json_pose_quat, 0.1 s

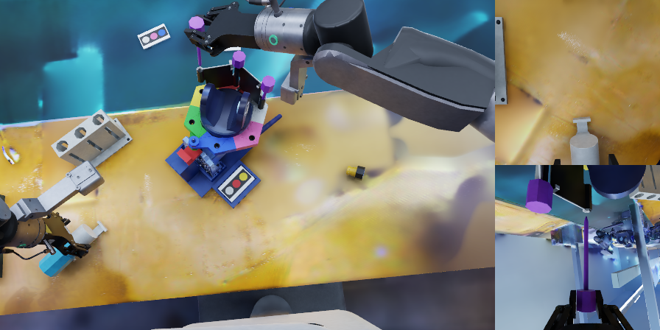R 527 63 314, 47 76 -44, -81 57 14, 23. L 245 378 76, 1 -3 -100, -81 -59 1, 64. Camera 151 -13 854, 25 3 -97, -9 -99 -6
{"right": {"position": [0.527, 0.063, 0.314], "rotation": [0.439, -0.357, 0.771, 0.293], "gripper": 0.023}, "left": {"position": [0.245, 0.378, 0.076], "rotation": [0.012, 0.890, -0.455, 0.012], "gripper": 0.064}}

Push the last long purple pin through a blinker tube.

{"right": {"position": [0.525, 0.063, 0.304], "rotation": [0.438, -0.355, 0.772, 0.295], "gripper": 0.000}, "left": {"position": [0.244, 0.378, 0.054], "rotation": [0.014, 0.890, -0.455, 0.011]}}
